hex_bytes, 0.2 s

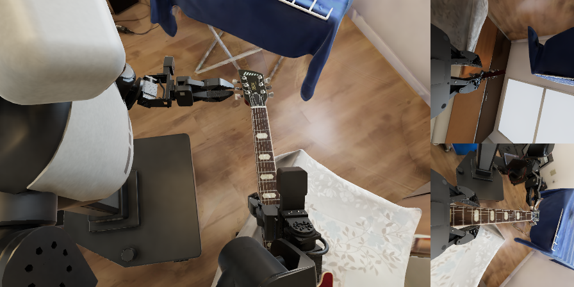R 129 721 99, -3 86 50, 100 1 5, 51. L 45 800 428, 100 -1 4, -1 -98 18, 24. Camera 749, 0 95 31, 100 0 0

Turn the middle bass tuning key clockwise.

800800800800800800E318087FF83F800800800C5D
